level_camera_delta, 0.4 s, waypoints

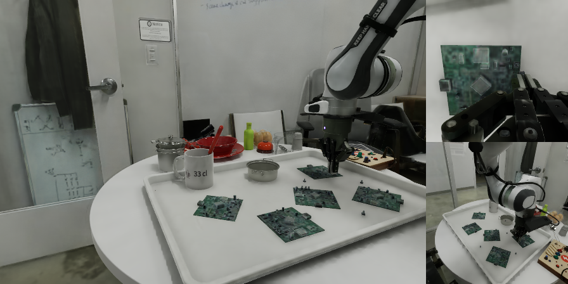R 352 272 700, 1 100 -1, 22 -1 -97, 1. Camera 305, 0 25 97, 100 2 0

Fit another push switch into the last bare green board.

R499500504500500501499
